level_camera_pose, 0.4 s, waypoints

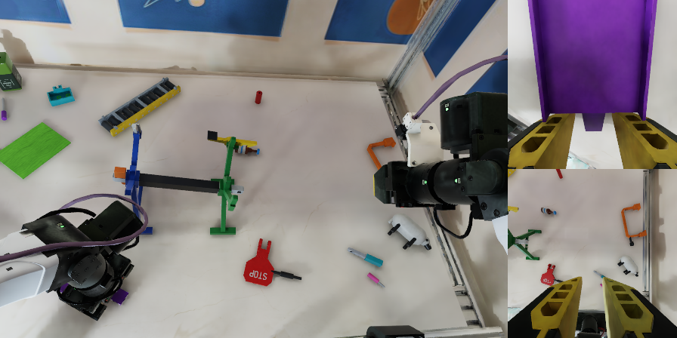R 290 460 278, -4 89 46, 100 0 8, 26. L -191 681 143, 0 100 1, 42 -1 91, 47. Camera 699, 10 84 54, 99 -12 0
R573615320496589546600500508026 L452670286500600501542499591047

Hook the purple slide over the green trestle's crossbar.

L452671286500600500542500591044
